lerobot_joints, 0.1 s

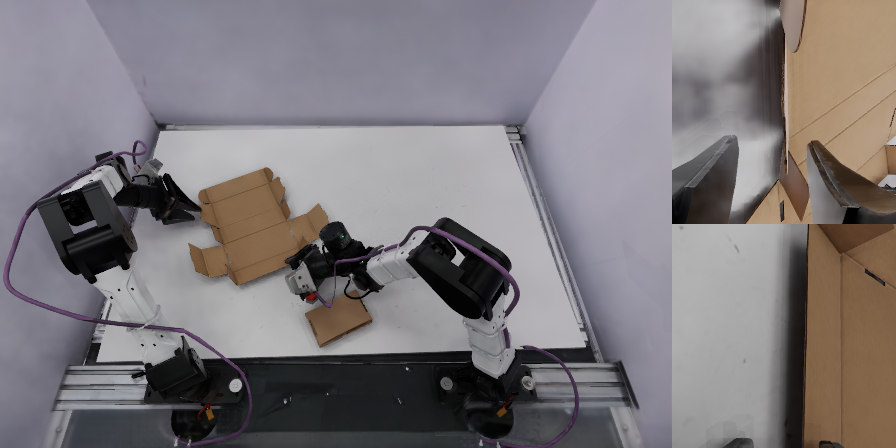R joints 50 119 55 29 -34 -67, 263 120 27, 0 89 -46, 69 33 64, 30. L joints 27 129 94 -48 43 -5, 422 389 44, 39 -56 -73, 32 -66 68, 32. Camera -110 9 862, 51 0 -86, 0 -100 0
{"right_j1.pos": 49.9, "right_j2.pos": 118.9, "right_j3.pos": 55.3, "right_j4.pos": 29.1, "right_j5.pos": -34.4, "right_j6.pos": -67.4, "right_grip.pos": 34, "left_j1.pos": 26.9, "left_j2.pos": 129.1, "left_j3.pos": 94.4, "left_j4.pos": -47.7, "left_j5.pos": 43.0, "left_j6.pos": -4.9, "left_grip.pos": 36}

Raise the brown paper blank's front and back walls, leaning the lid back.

{"right_j1.pos": 49.0, "right_j2.pos": 120.4, "right_j3.pos": 58.2, "right_j4.pos": 28.6, "right_j5.pos": -34.9, "right_j6.pos": -67.2, "right_grip.pos": 34, "left_j1.pos": 25.2, "left_j2.pos": 129.7, "left_j3.pos": 91.8, "left_j4.pos": -43.0, "left_j5.pos": 44.3, "left_j6.pos": -7.5, "left_grip.pos": 34}
